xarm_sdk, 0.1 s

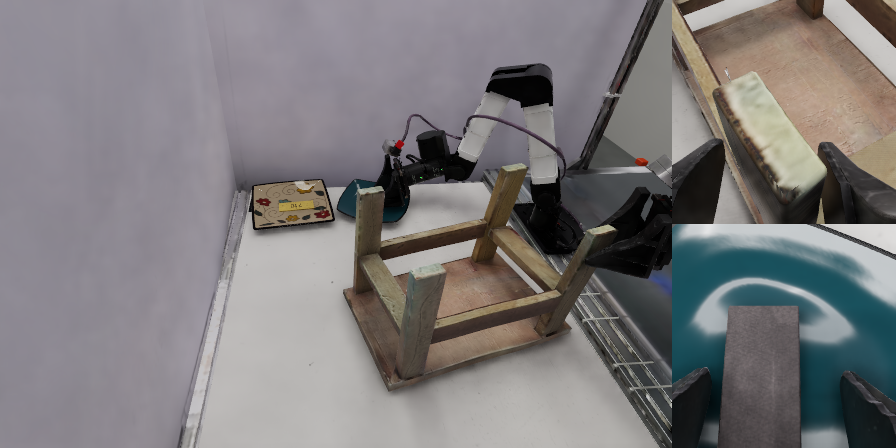R 418 -435 28, 96 5 -29, 5 -100 0, 62. L 153 27 230, 96 -26 -12, -26 -96 -2, 47. Camera 583 472 644, -5 -79 -61, -100 6 0
right.set_servo_cartesian([418.2, -434.8, 27.7, 179.6, -73.1, 3.4])
right.set_gripper_position(626)
left.set_servo_cartesian([152.6, 27.1, 229.8, -172.2, -83.3, -23.1])
left.set_gripper_position(469)

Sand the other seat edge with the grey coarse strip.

right.set_servo_cartesian([422.5, -430.1, 24.9, 181.7, -72.5, 1.7])
right.set_gripper_position(622)
left.set_servo_cartesian([152.6, 28.1, 220.8, -173.5, -83.2, -21.8])
left.set_gripper_position(453)
